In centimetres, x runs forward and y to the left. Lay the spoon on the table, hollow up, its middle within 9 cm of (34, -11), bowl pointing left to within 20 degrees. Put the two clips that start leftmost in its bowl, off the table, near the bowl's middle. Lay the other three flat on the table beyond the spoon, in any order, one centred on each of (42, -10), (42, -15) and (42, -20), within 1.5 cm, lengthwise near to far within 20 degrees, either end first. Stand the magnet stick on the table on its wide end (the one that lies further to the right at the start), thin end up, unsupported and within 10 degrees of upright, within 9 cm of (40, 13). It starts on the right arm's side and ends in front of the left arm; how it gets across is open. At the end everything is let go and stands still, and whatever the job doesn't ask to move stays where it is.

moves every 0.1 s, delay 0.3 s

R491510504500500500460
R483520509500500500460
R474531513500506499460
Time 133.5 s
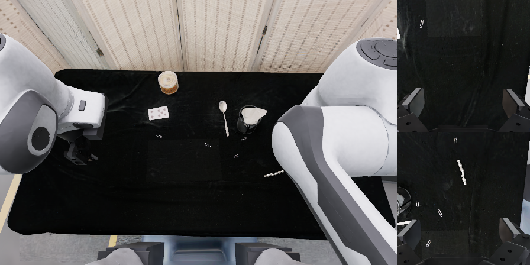C566 R557638301501600499503499400085e557552184 L431634305499600504500504400085e433553183

R467540514499512498471
R468540512498514498488
R468541512498517498495
R469540513499521498500
R469540514500524498500
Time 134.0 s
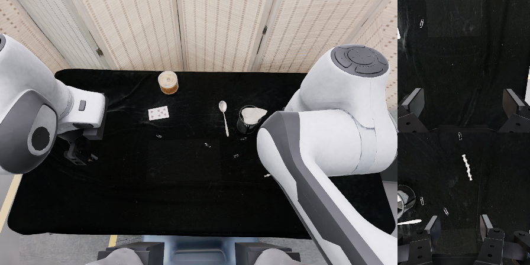C566 R551643305503600501497501400042e557551188 L431634305499600504500504400085e433553183

R470541515500525498500
R472541518500525498500
R475541522501525498500
R479539528501525497500
R481537533501525497500
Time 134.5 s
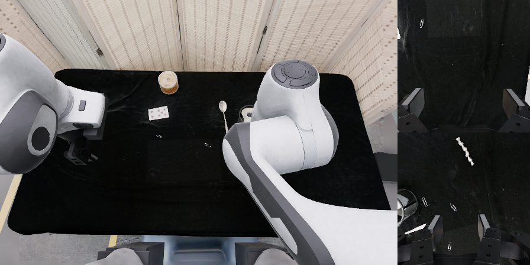C566 R541654309507600501475503403040e554547198 L431634305499600504500504400085e433553183

R485534539500525497500
R488533542501525497500
R490532545501525497500
R491532547501525497500
R490532547502524497500
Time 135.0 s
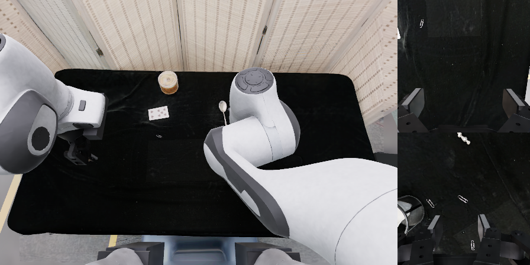C566 R532667318512599503444509418040e550545217 L431634305499600504500504400085e433553183

R489532547502524498500
R489532547503524498500
R489531547503524498500
R490531547503524498500
R491531546503524497500
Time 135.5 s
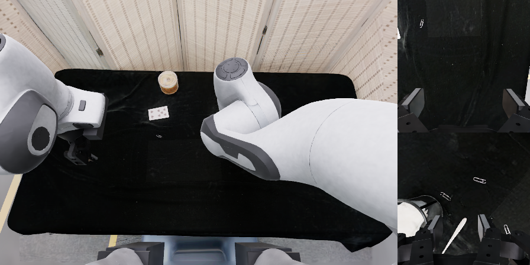C566 R529676333518598503422516439040e552547240 L431634305499600504500504400085e433553183

R492532544503525496500
R492532543503525496500
R493534540503522496500
R495533536503519496500e476530539
R497531530502515496500e466527530
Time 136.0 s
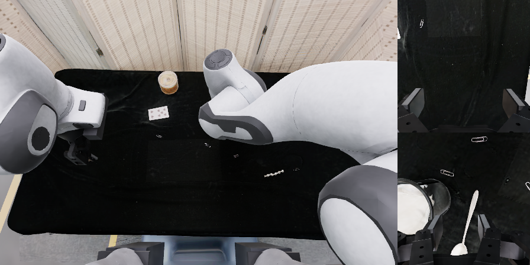C566 R526685349520598504408521467040e553555259 L431634305499600504500504400085e433553183

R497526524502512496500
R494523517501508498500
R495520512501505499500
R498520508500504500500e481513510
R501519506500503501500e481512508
